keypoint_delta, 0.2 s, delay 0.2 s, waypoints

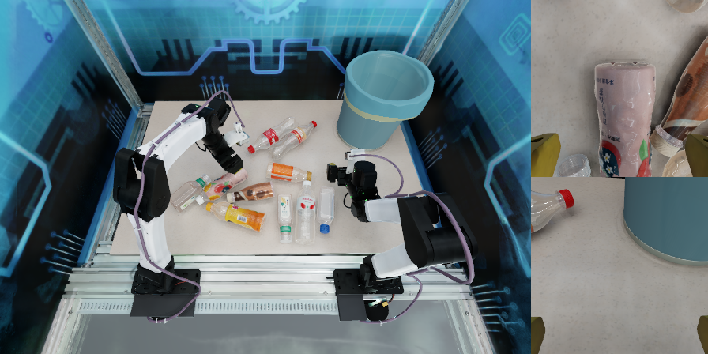R 284 767 492, 4 45 89, 100 -8 -1, 93. L -129 735 487, 23 97 5, 62 -11 -78, 78. Camera 852, 0 86 50, 100 1 0

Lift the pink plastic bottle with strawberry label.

L501503498497497494504502487
